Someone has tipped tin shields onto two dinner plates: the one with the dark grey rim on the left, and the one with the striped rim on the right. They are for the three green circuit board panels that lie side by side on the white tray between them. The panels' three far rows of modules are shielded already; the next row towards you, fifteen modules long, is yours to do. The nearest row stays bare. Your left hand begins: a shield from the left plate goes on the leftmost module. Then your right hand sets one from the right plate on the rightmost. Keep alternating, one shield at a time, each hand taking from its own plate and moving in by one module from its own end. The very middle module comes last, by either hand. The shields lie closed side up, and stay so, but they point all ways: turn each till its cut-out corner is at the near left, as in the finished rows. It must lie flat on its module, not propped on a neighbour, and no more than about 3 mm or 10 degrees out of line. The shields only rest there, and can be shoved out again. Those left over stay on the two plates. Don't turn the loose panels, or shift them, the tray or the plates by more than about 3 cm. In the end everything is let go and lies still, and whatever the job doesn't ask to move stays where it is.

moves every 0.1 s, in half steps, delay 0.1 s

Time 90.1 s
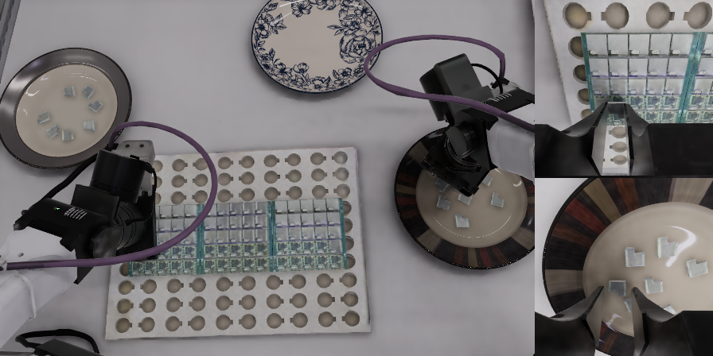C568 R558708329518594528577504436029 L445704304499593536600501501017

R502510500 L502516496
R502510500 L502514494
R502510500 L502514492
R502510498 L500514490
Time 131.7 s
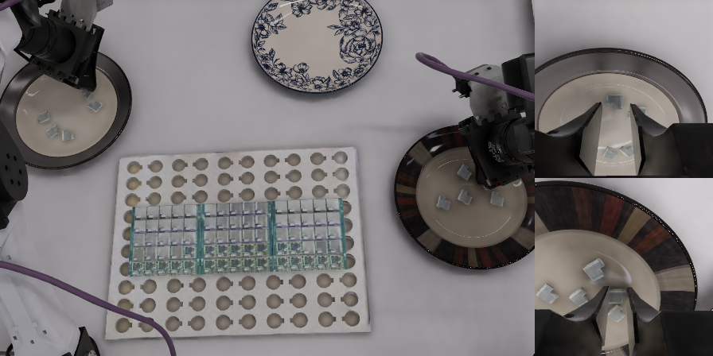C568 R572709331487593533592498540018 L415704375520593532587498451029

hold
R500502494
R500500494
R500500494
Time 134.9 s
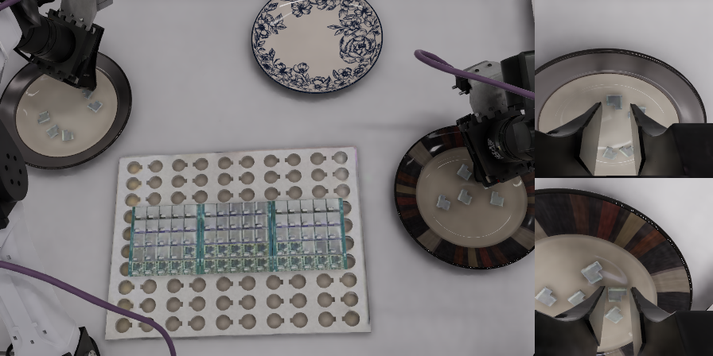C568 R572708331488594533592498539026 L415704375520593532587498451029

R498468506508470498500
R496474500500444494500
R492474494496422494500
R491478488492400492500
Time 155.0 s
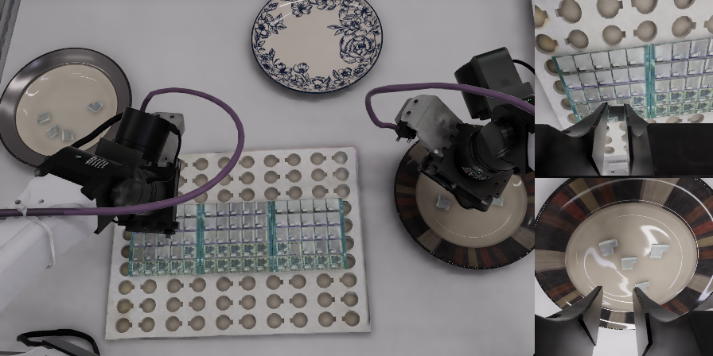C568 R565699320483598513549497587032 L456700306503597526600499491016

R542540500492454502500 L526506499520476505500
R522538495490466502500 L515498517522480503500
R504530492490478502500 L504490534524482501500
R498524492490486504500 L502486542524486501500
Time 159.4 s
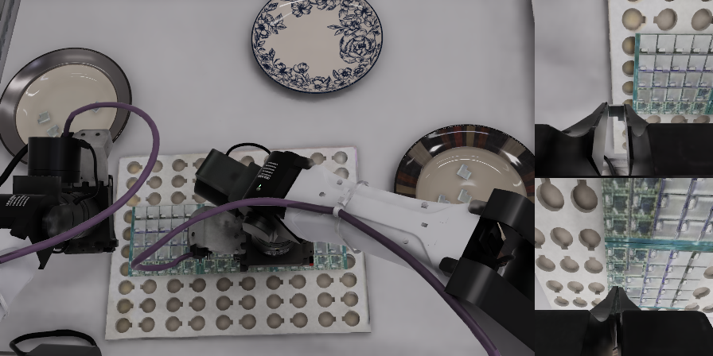C568 R501703297490599496497504600000 L433697305498594534600502501016

R496508502504504496500
R496508502504504496500
R496506502504504498500
R498504500
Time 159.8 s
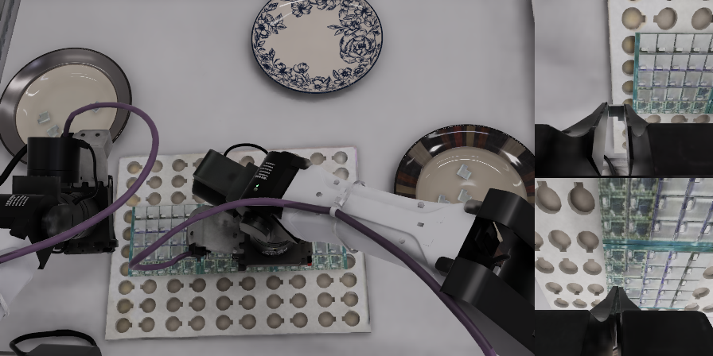C568 R500703297491600496498503600000 L433697305498594534600501501016

hold
hold
hold
hold
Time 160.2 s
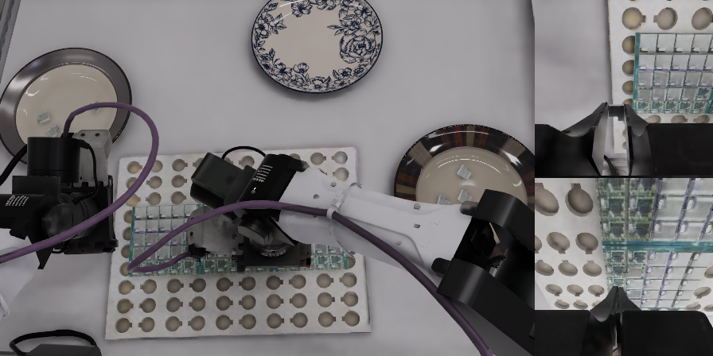C568 R500704297492600498499502600000 L433697305498594534600501501016

hold
R496508498
R494514496
R496520492
R497526488
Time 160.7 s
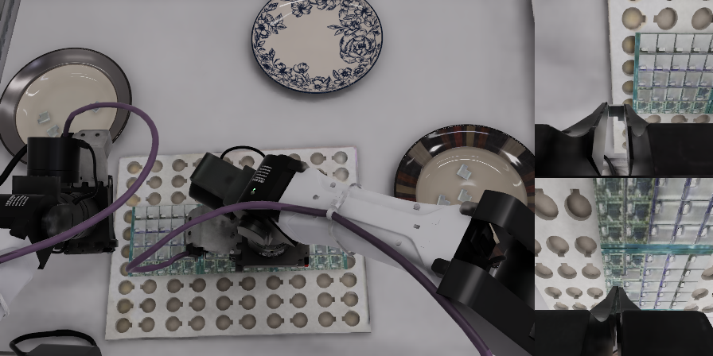C568 R499704298490599499499501600000 L433697305498594534600501501016

R503530488
R507532490
R510528494
R510524496
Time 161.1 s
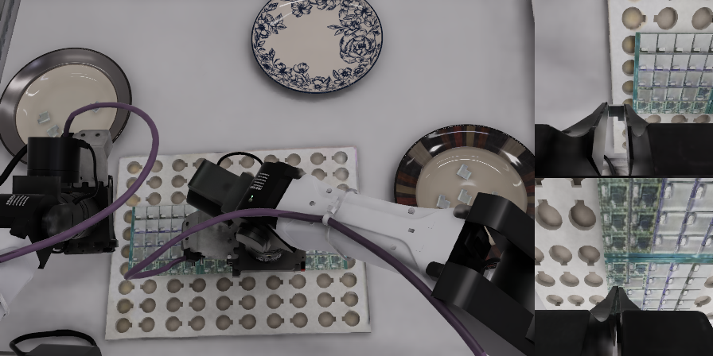C568 R498706297490599499499501600000 L433697305498594534600501501016

R508520496
R510518496
R512516493498500494500
R512516493498500494500
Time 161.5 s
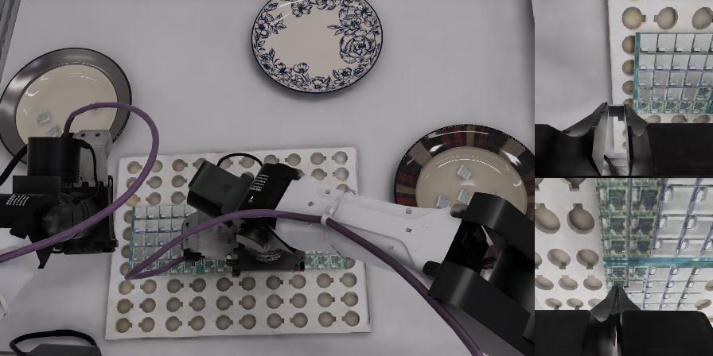C568 R498707297489599499499501600000 L433697305498594534600501501016

R512516493
R512514493
R508510496
R502502498
hold
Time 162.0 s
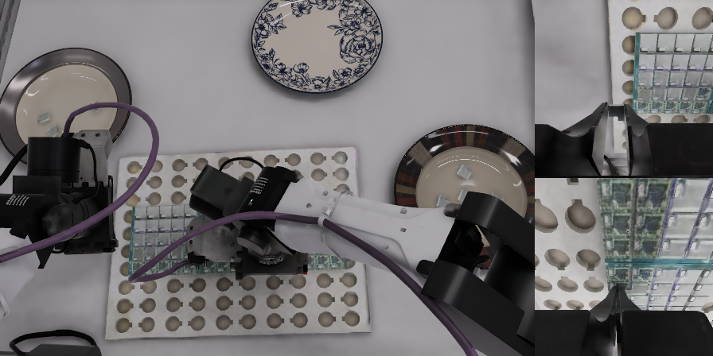C568 R499709296492600498499502600000 L433697305498594534600501501016

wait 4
R500498502
R500500502
R500500502500500500514
R500500502500500500507
R500500502500500500505
hold
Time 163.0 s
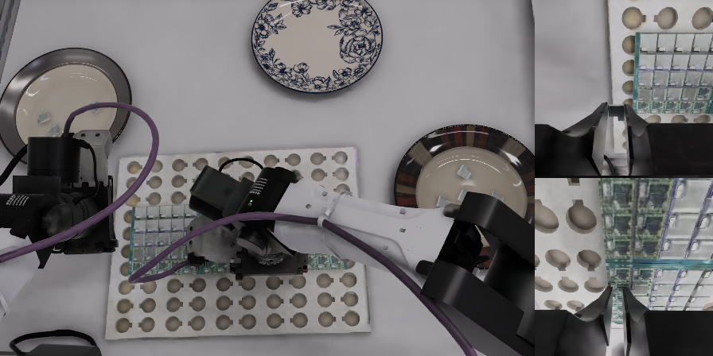C568 R499709296492600498499502600005 L433697305498594534600501501016

hold
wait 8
R500500500500500500506
R498500500500500500506
R498500500500500500505
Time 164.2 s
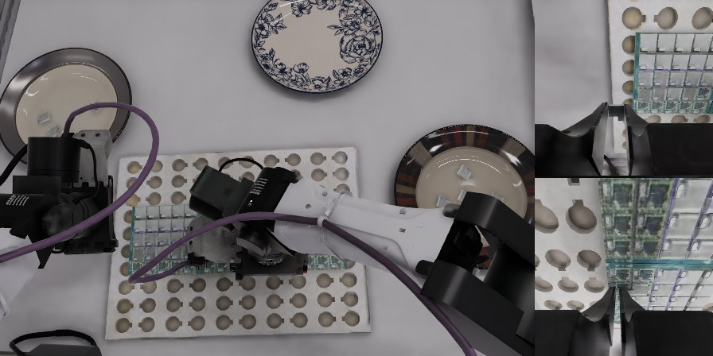C568 R499709296492600498499502600009 L433697305498594534600501501016

hold
hold
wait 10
R500500502500500500506
R500498502500500500506
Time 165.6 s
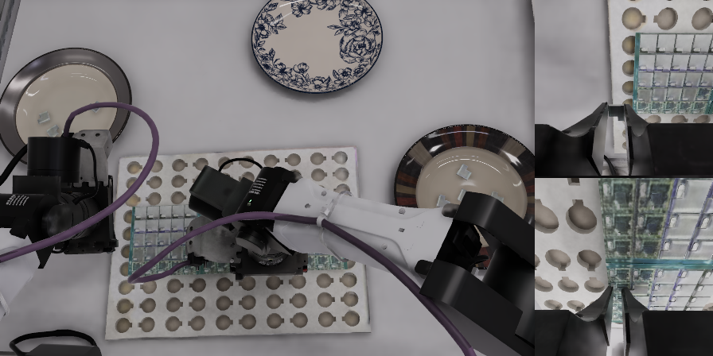C568 R499709296492600498499502600011 L433697305498594534600501501016

R500500500500500500505
hold
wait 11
R496482502502500506495 L504498500
R492466504506500510495 L508498500
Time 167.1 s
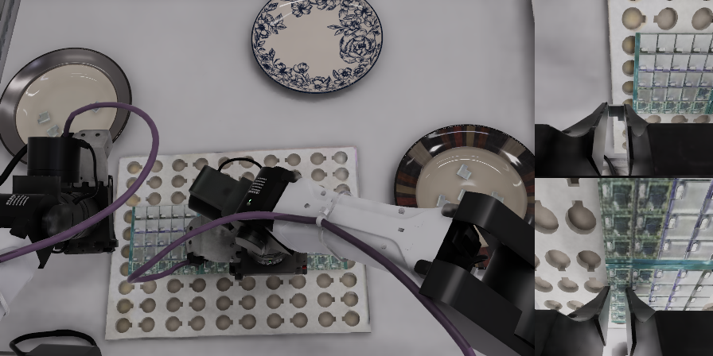C568 R499709296492600498499502600015 L433697305498594534600501501016

R488448507509500514495 L520494499
R486430509511500517500 L530492501500502498500
R507416516511500521500 L542490500
R529412521511500521500 L548490500
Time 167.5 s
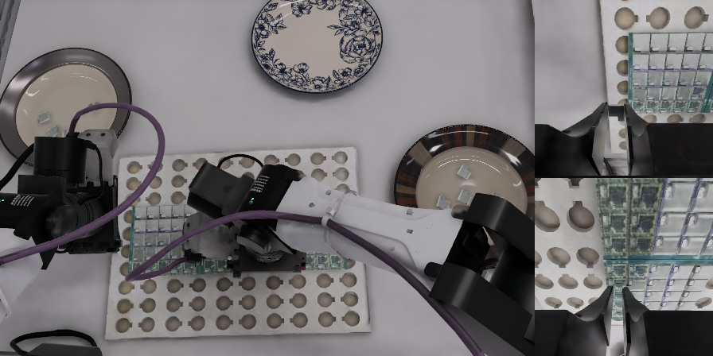C568 R498705297488599500499499600010 L435697305499594534600501500016

R572424528509502518506 L554492497500498500500
R604440539507502512506 L556494495
R637464547502504506511 L556496495498494502500
R653480546498504502507 L556496497498492502500
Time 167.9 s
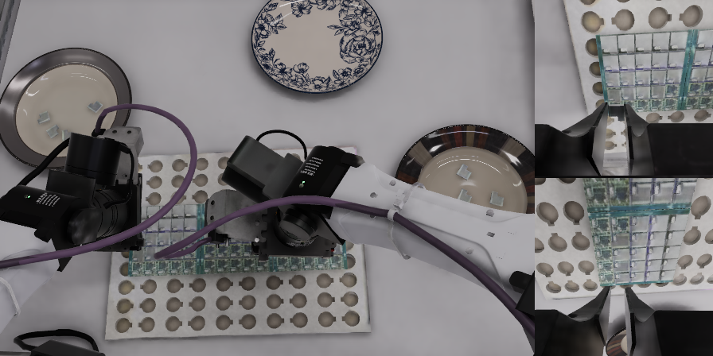C568 R512694303483598506504494600017 L445696305502594535600500495016

R664500542492506502511 L554502497498490502500
R670512540490508502507 L552508497498488502500
R668524538490512504509 L546514498500488502500
R660532540492512508505 L544516502502488502500
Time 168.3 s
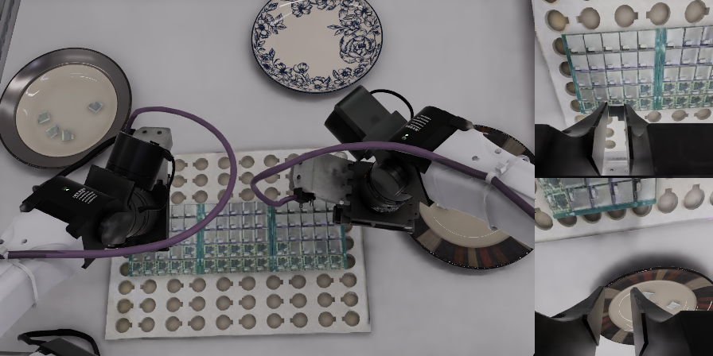C568 R540696311486599504516498599029 L453698304501595532600501496016

R642534539497512510505 L538514506504488500500
R628532540499510514500 L535514510506488500500
R602526535503506514500 L525510511506490500500
R582524530505502514500 L516506509506492500500
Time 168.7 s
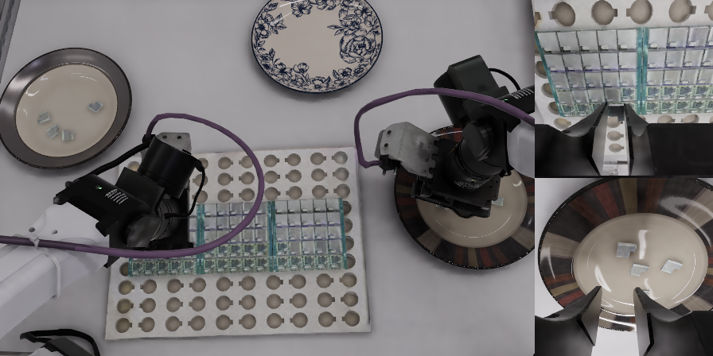C568 R565701318485599504530501595034 L458701304500595532600501498016

R547522516503498512500 L508502508506492502500
R522522505500494510500 L504500506504494502500
R500518496499492510500
R494512492499492510500
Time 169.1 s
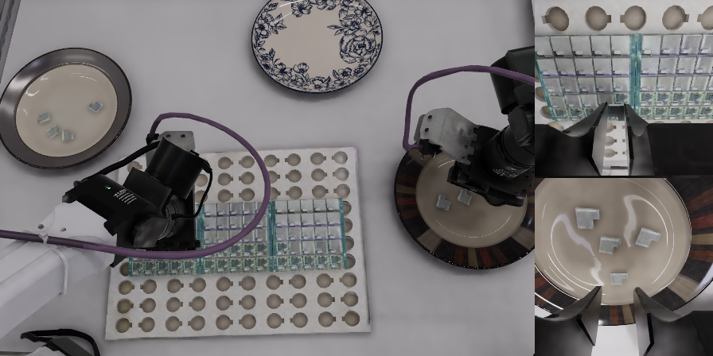C568 R572703321483598507531499595034 L459701305499594533600501500016

R492510490496494508500
R494508490496496508500
R493508488496498506500
R493508488496498506500
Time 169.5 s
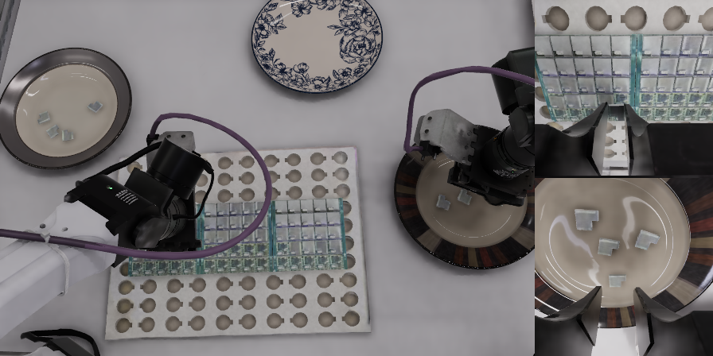C568 R572704321482598507530499595034 L460701305499594534600501501016

R496508490496498506500
R496504494
hold
hold
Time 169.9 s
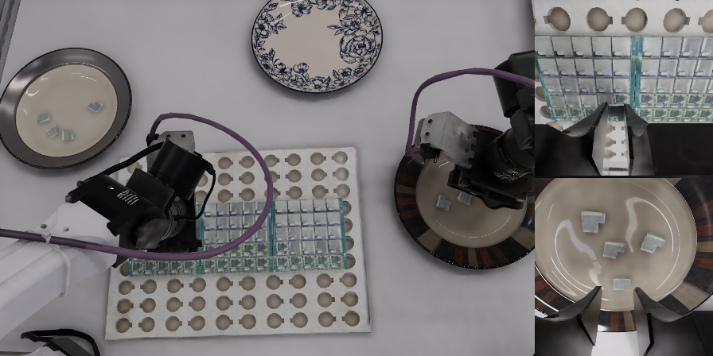C568 R571704320479598506529501596034 L460701305498594534600502502016

hold
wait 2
R504506500 L502508496
R506512500500498498500 L504516496500502500500
R508516502 L506522494
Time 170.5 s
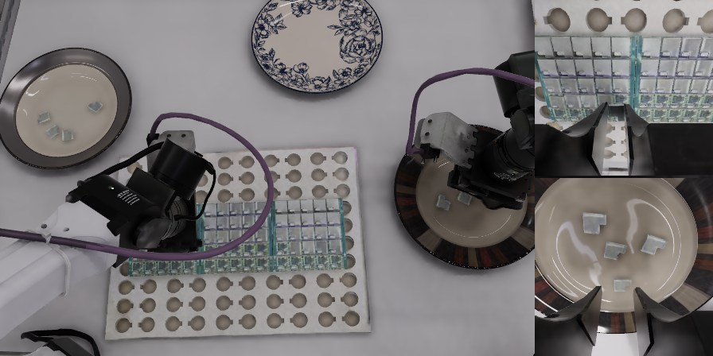C568 R571705320479598505529501596034 L460701305498594534600502501016

R510518503500496498500 L506528494502502498500
R510514507 L500530490
R508512508 L495532488
R504508506 L496526490
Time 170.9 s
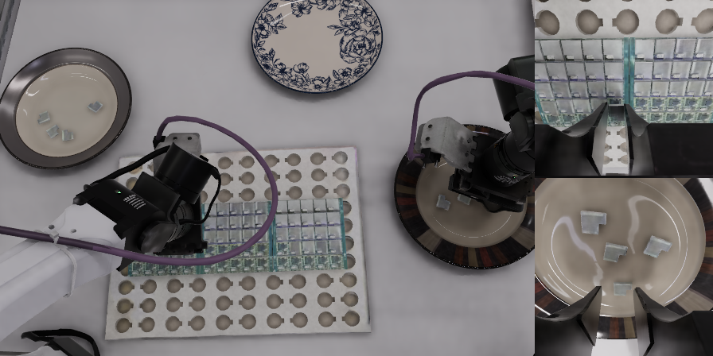C568 R572708320479598504528502596034 L461703305499594535600501500016

R502506504 L496522492
R502504504 L496518492
R502506504 L494516490
R502506502 L493514488
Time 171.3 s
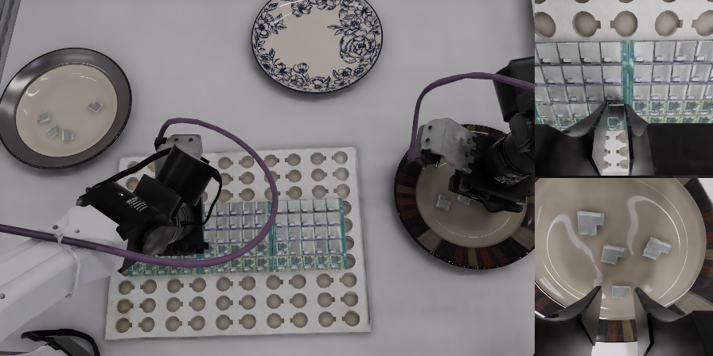C568 R572709320479598504527502596034 L462705306500593536600500500016

R502508502 L491514486
R502508502 L491514486
R502508502 L493512488
R502506504 L496506494
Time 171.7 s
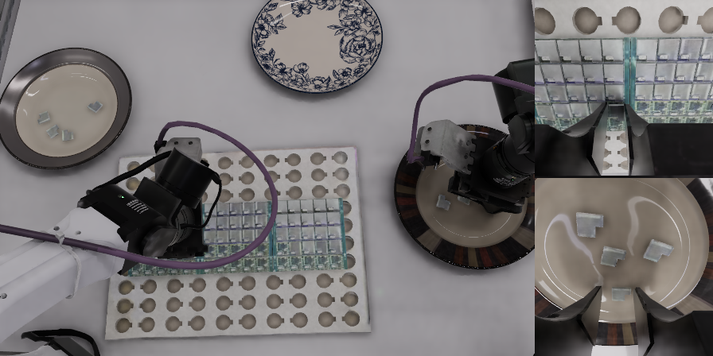C568 R572710320479598504527502596034 L461706304499594535600501500016

R502502502
R502502502
R502504502
R502504502
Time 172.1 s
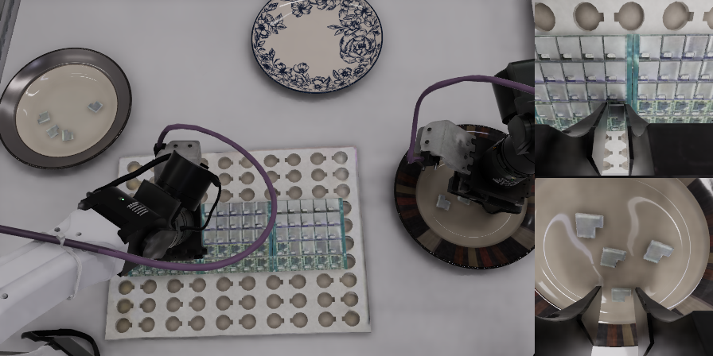C568 R572710320479598504527502596034 L461707304499594535600501500016

R502504502
R502504502
R502502502
R502502502
R502502502
R502502502
R502504502
R502502502
R502502502
R502502502
R502504502
R502504502
R502500502502500500495 L500500500500500500514
R500498500500500500495 L500500500500500500506
R500498500500500500492
R500498496498500500492 L500500500500500500495
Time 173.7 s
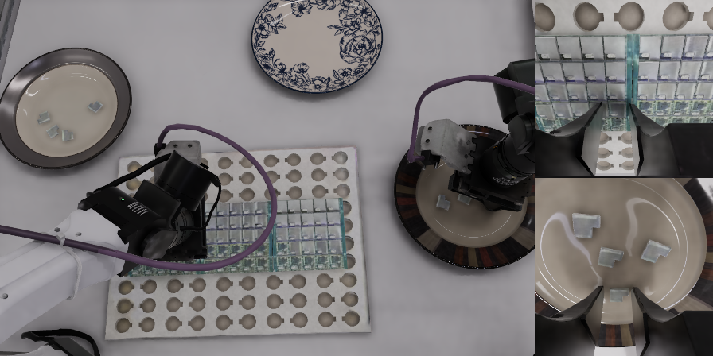C568 R572710321479598505527501596029 L461707304499594535600501500025

R500498494498500500492
R500498492498500500492
R500498492496500500492
R500498492496500500492
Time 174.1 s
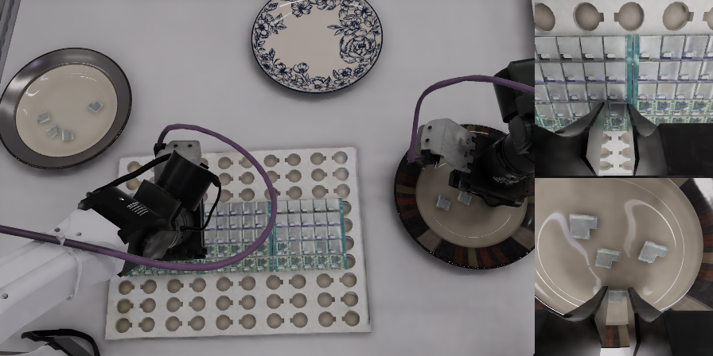C568 R572710321479598506527500596018 L461707304499594535600501500022

R500498492496500500492
R498498494498500500495
R498498494498500500495
R500498494498500500506
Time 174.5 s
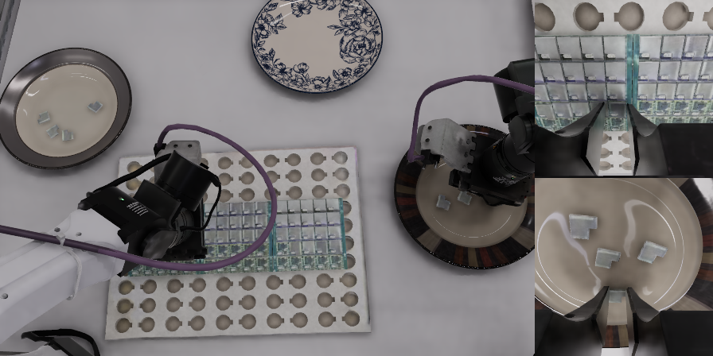C568 R572710321479598506527500596018 L461707304499594535600501500022

R500498494
R500498494
R500498494
R498498496
R500498496
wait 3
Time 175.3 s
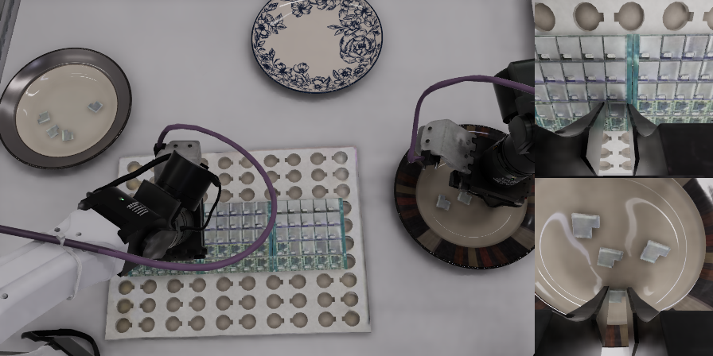C568 R572710321479598505527501596018 L461707304499594535600501500022

hold
hold
R498498504
R498498504
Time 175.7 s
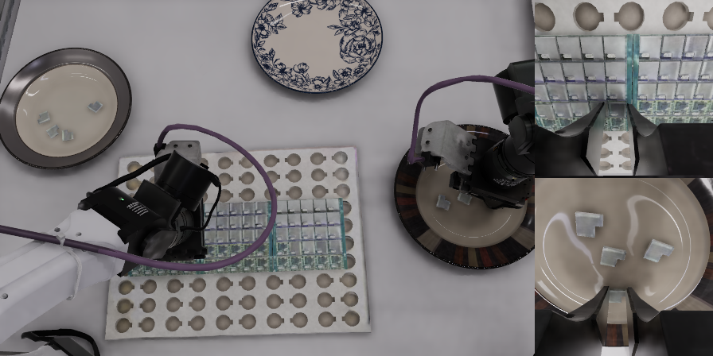C568 R572710320479598504527502596018 L461707304499594535600501500022

R498498506
R500498508
R500498508
R499484514508500502500 L504484506506500496500
R497472518514500501500 L509468512513500489500
R497462522518502501500 L511458515515498487500
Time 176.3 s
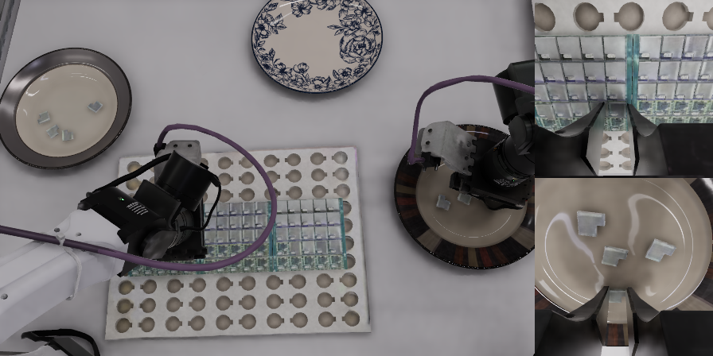C568 R572710320479598504527502596018 L461706304500593536600500500022

R497456526520502503500 L509458516515498487500
R499464522514516503500 L489466525510482492500
R501474516508530504500 L470474534502466496500
R503484512502556504500 L435472555496436498500
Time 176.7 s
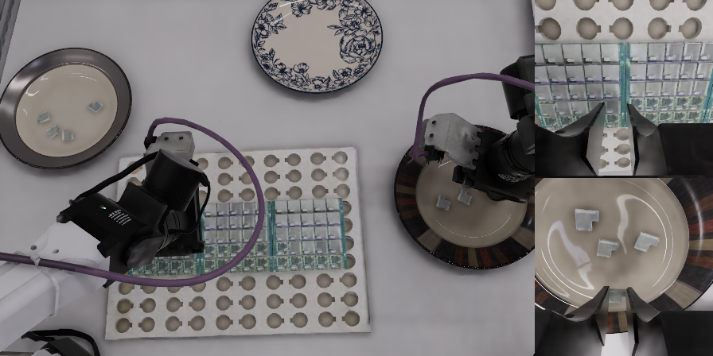C568 R572704321478597510529496596018 L461701307504590543600494503022

R507486514498574504500 L412466573490414499500
R511490515498594502500 L386472588484394503505
R515494519498606498500 L370484587478382505505
R519500525502612496500 L358498585474376505507
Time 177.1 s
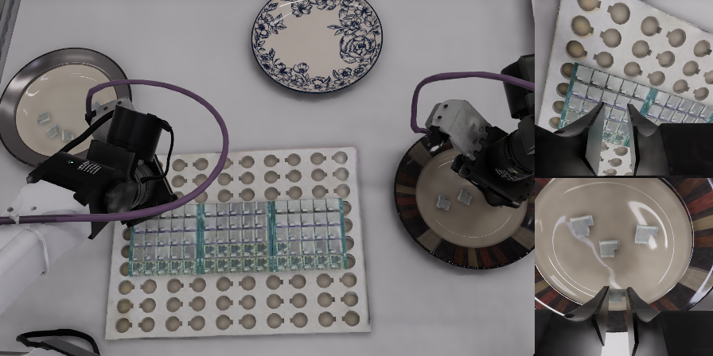C568 R572704319480597511556502583018 L449696319488592539590493544024

R521508529506614494500 L354506583476374505500
R520514533510604494500 L356514585480378505505
R522520531510594492500 L362520583484382505500
R519524527508570494500 L374524578486394505500
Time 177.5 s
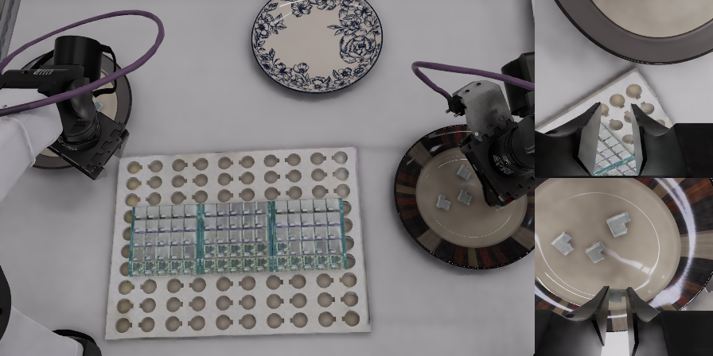C568 R572704320489598518590502544018 L425698338469594514541500591032

R517524523508552494500 L383526570488402505500
R515524521508532494500 L403526553488418505500
R515522521508522494500 L418524538488432505500
R515522521508514494500 L447520513488452505500
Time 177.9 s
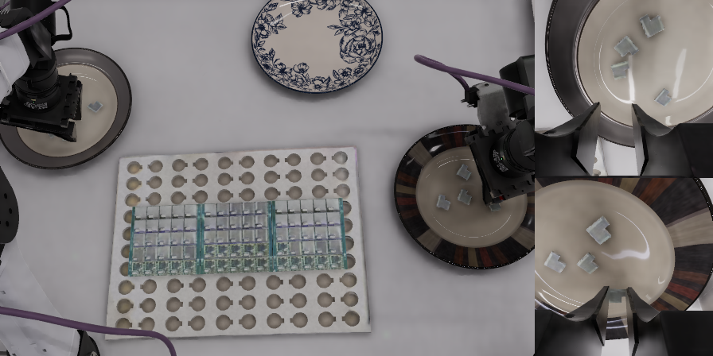C568 R573706320493598519596502528018 L409702353466594500499500600032

R515520521508510492500 L466516498488468505500
R515518519508508492500 L481510483488482503500
R515516521508508492500 L487504483488490503500
R515514519508508494500 L487504485490492502500
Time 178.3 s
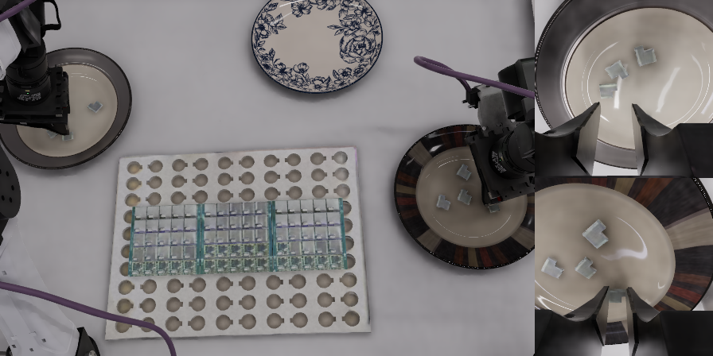C568 R573707321493598519597502526018 L406703355467594495488501599032

R515514519506506494500 L487504487490494502500
R515512517506506494500 L487506485490496502500
R513512519506506494500 L487506485490496502500
R513508517506506494500 L489506487490496502500
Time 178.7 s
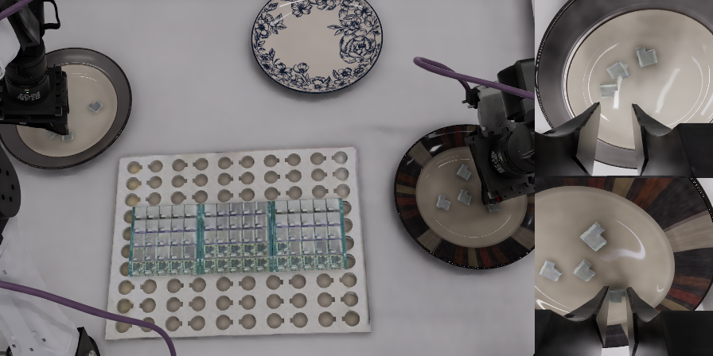C568 R573709321494598520597501525018 L406703354467594493486502599032

R511504513506504496500 L492502490492498502500
R506500508504504498500 L498500494
R504500504
hold
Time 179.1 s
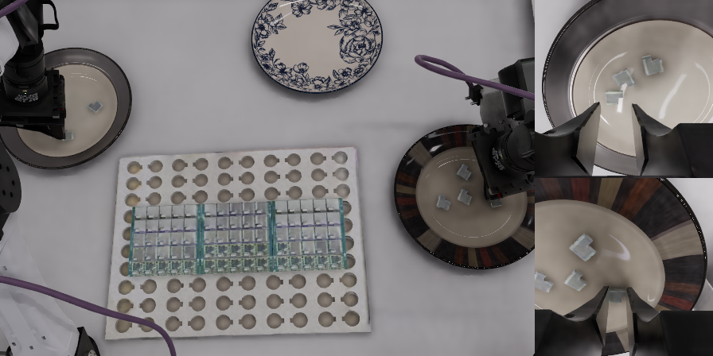C568 R575709323497597523597498523018 L405704353466593489485506599032

hold
hold
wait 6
R498500498500498500514
R498500498500498500508
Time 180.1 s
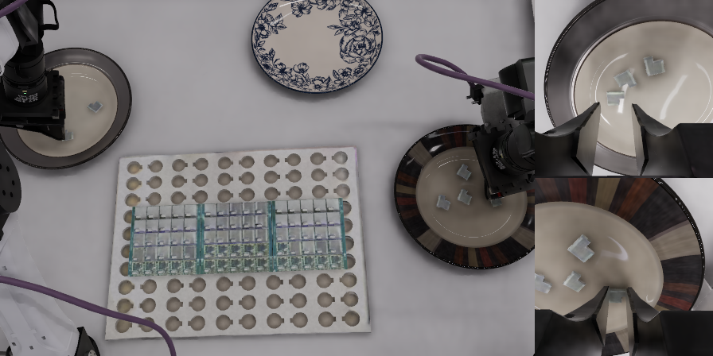C568 R575709323497597523597498523020 L405704353465593489485506599032

R498500498500498500505
hold
hold
hold
